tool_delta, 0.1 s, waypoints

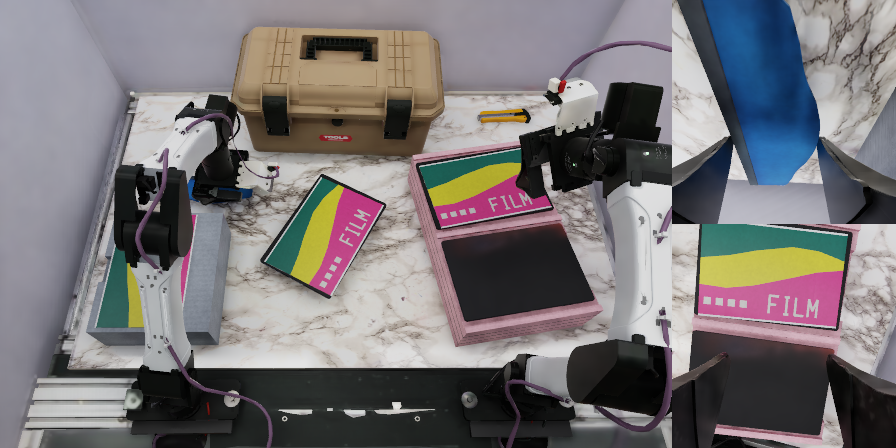R 349 672 476, -18 73 66, 95 -5 32, 81. L -278 913 601, -3 100 8, -6 8 -100, 65. Camera 960, 0 87 49, 100 0 0

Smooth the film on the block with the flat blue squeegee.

R516514455492512514504 L506501524499504502482
